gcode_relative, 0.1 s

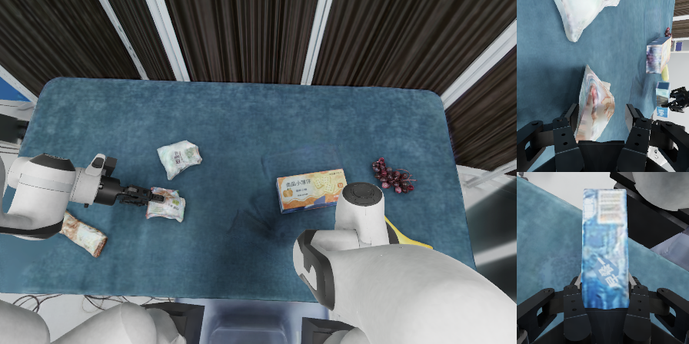R 217 -245 51, -34 -18 -92, -55 84 4, 43. L 349 300 54, 3 -83 -55, 1 -55 83, 53. Camera 145 -21 868, 37 5 -93, 11 -99 -1

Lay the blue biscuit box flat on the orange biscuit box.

T1 G91 G1 X0.1 Y-0.5 Z10.8 A0.0 B0.0 C0.0 S42.9
T2 G91 G1 X-2.0 Y12.5 Z3.7 A0.0 B0.0 C0.0 S53.4
